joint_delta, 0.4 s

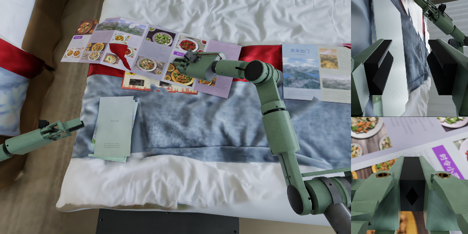R joints 147 -94 -79 -33 41 55 -59, 717 -12 19, 43 64 -64, 83 -56 -1, 0. L joints 66 34 -9 -94 -53 -39 -78, 458 300 53, 49 -85 -20, -4 -25 97, 34. Camera 302 -70 734, 27 7 -96, 7 -100 -6

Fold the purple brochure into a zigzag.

R505500498504492496508500 L495501509512510487485501
